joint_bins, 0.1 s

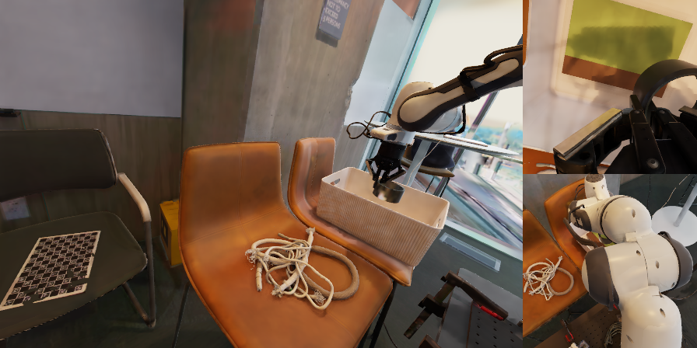R joints -29 38 9 -93 -9 131 -128, 644 -253 129, 0 -2 -100, -93 -38 1, 9. Camera 393 546 398, 68 -62 -39, -61 -78 16

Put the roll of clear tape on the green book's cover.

129 133 128 135 128 127 128 0
